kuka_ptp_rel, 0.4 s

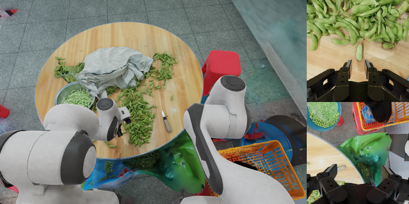R joints 0 -42 0 -154 1 111 45, 325 -226 304, 0 1 -100, -100 0 0, 85. L joints 4 3 -8 -159 2 163 9, 390 201 54, 2 0 -100, -86 -51 -2, 26. Camera 6 -21 1063, 50 3 -87, 4 -100 -1

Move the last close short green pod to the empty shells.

L: PTP_REL {A1 -0.42, A2 1.62, A3 0.13, A4 0.44, A5 0.95, A6 1.19, A7 -1.01}
